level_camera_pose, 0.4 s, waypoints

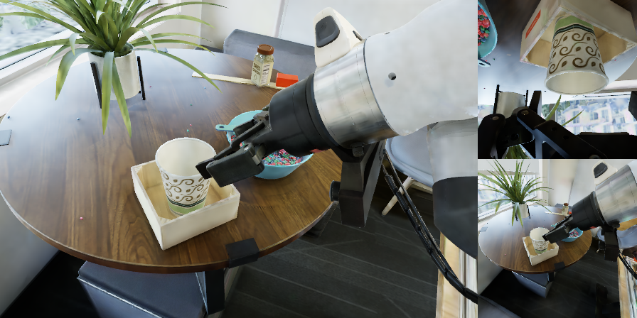R 5 266 306, -62 71 34, -48 0 -88, 88. Camera 419, 7 67 74, 99 -11 0
R501566326438571534452500412088

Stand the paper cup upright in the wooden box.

done
